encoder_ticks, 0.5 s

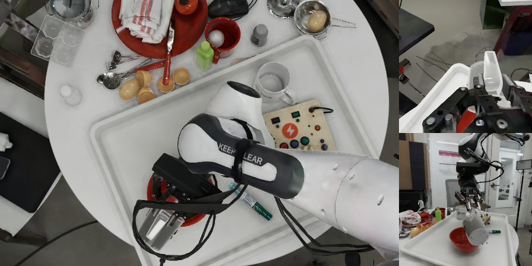R joints -44 47 46 -116 11 117 48, 457 154 202, -46 66 -59, 82 58 0, 26. Camera 406 96 1305, 17 -7 -98, -34 -94 0
1545,2579,2567,732,2175,3378,2594,26

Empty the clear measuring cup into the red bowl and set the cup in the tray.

1555,2791,2522,975,2195,3146,2569,0
